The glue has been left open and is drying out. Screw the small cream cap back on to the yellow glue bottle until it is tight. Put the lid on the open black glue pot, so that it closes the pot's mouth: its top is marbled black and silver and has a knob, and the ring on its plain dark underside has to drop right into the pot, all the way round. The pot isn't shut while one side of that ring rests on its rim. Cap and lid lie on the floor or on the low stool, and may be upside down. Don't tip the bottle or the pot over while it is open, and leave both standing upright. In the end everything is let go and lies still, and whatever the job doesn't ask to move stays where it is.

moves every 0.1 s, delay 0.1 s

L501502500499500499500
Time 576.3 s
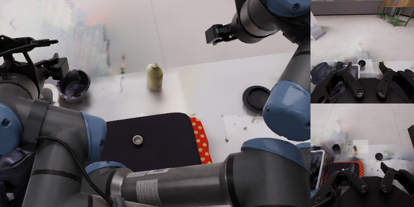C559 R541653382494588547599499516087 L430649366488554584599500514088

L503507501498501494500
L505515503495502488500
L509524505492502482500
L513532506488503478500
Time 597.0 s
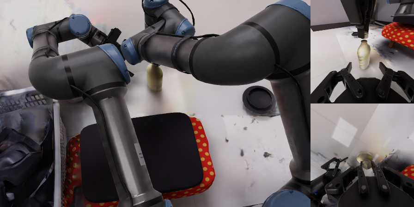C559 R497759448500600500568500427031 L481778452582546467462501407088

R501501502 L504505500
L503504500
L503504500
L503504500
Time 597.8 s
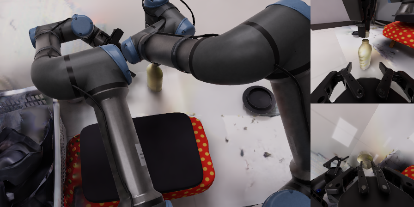C559 R497760448500600499568499427031 L482779453582547467462500407088

L503504500
L504505500
L503505500500501500500
L503504500
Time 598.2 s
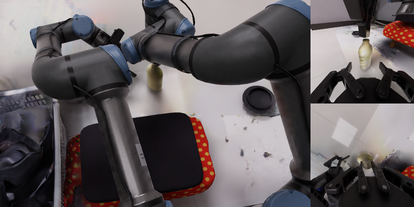C559 R497760448500600499568499427031 L483780453582547467462500407088

L502503499
L502503499
L501503499
L501503500
L501502499
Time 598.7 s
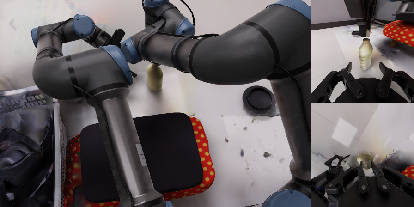C559 R497760448500600499568499427031 L484780453582547466462500408088

hold
hold
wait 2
L504503498
L508507495
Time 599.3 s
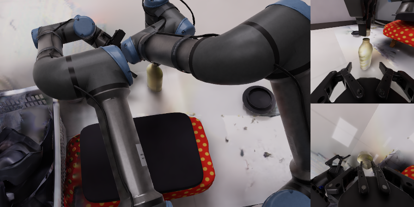C559 R497760448500600499568499427031 L484781453582547466462500408088

L512509493
L511507493
L511506494
L509504495
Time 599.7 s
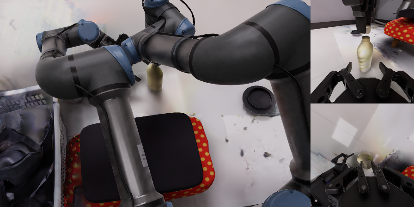C559 R497760448500600499568499427031 L488784450582547466461500408088

L509503497
L508503497
L508503497
L507502497
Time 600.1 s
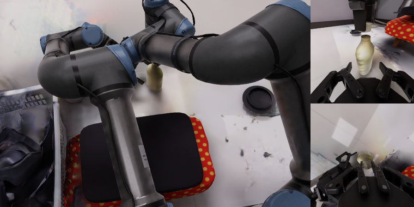C559 R497760448500600499568499427031 L491786448582547466461500408088

L507502498
L506502498
L505501498
L505501498
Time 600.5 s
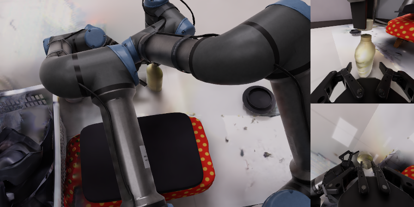C559 R497760448500600499568499427031 L494788447582547466461500408088

L504500499
L504500499
L503500499
L503500500
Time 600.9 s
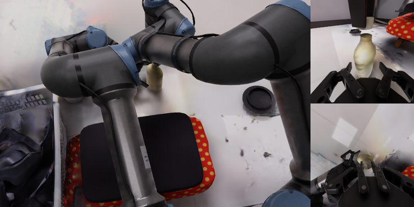C559 R497760448500600499568499427031 L495789446582547466461500408088

L503500500
L503500500
L503500499
L502500500
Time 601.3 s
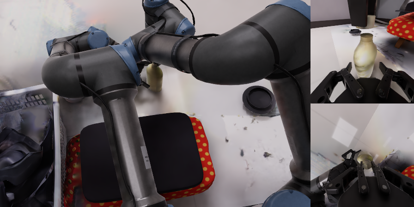C559 R497760448500600499568499427031 L496789446582547466461500408088

L502500499
hold
L502500499
L502499500
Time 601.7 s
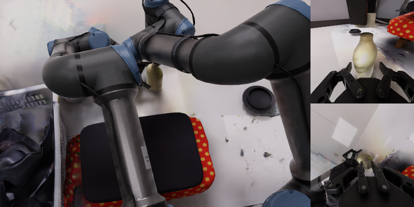C559 R497760448500600499568499427031 L497790446582547466461500408088

L503499500
L502499500
L502499500
L502499500
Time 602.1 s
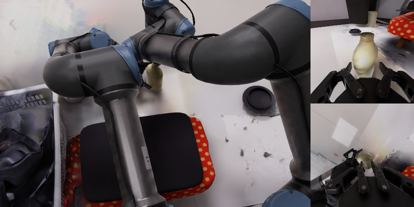C559 R497760448500600499568499427031 L498790445582547466461500408088

hold
hold
L499498501500500501460
L499498501500500501460
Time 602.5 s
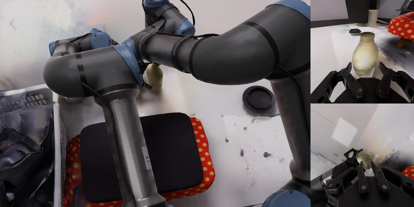C559 R497760448500600499568499427031 L499791445582547466462500408088

L499499500500500500460
L500500500500500500460
L500500500500500500460
L500500500500500500460
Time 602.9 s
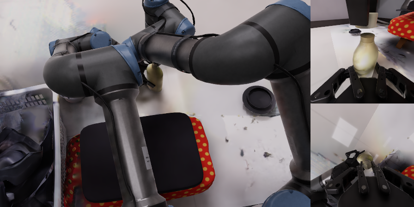C559 R497760448500600499568499427031 L498790445581547466461500408060

L500500500500500500460
hold
hold
hold
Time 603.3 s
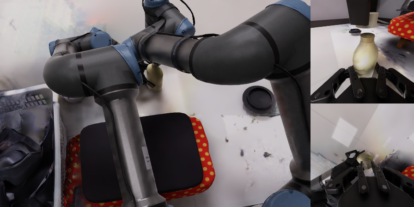C559 R497760448500600499568499427031 L498790445581547466462500408060

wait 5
R499501500
R498503499
R497503499
R496503499500499500490
R497503499
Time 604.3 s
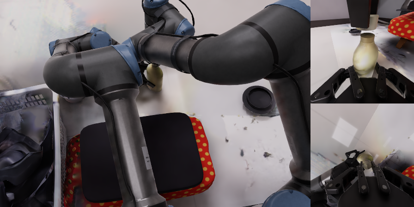C559 R497760448500600499568499427031 L498790445581547466462500408060

R498502500
R498502500
R498502500
R498503499
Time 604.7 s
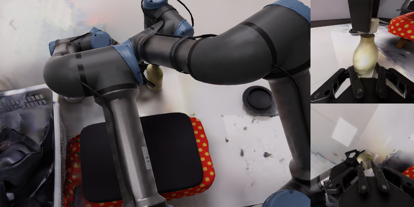C559 R496761448500600499569499427031 L498790445581547466462500408060

R498502499
R498502499
R499503499
R499503500
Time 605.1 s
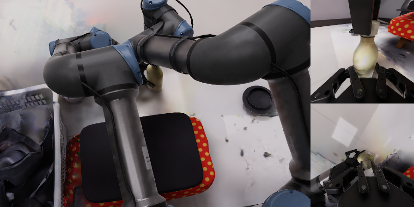C559 R496762448500600499569499427031 L498790445581547466462500408060

R499503500
R500503499
R499502500
R500503499
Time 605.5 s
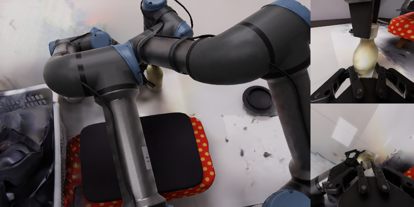C559 R496763448500600499569499427031 L498790445581547466462500408060

R500503499
hold
hold
hold
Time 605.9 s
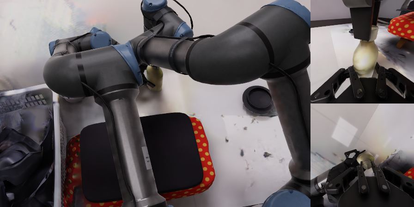C559 R496764448500600499569499427031 L498790445581547466462500408060

hold
R499501500
R499502500
R499503500
R499502500
R500502500
R500502500
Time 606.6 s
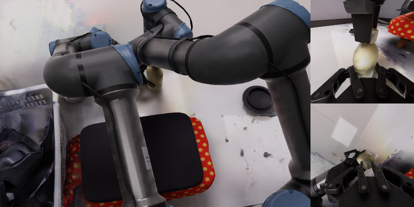C559 R496765448500600499569499427031 L498790445581547466462500408060

R500503500500503500490
R500503500500506500490
R500502500500506500490
R500501500501507500490
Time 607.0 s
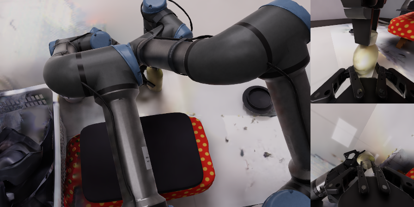C559 R496766448500600499566499425031 L498790445581547466462500408060

R500501500501508500490
R500501500500510500490
R500500500500509500490
R500500500500510500490
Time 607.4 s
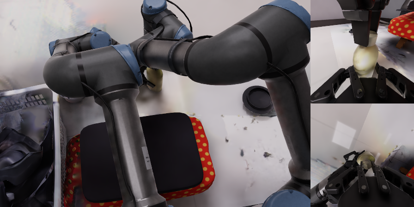C559 R496766448500600500559500419031 L498790445581547466462500408060

R500500500500510500490
R500500500500512500490
R501500500500513500490
R500500500500515500490
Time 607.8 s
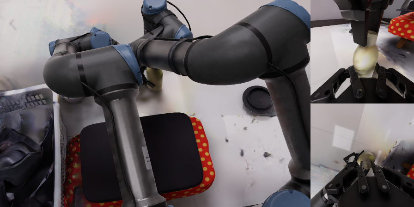C559 R496766448500600500546500411031 L498790445581547466462500408060

R500500500500515500490
R501500500500518500490
R501499500500520500490
R501499500500522500490
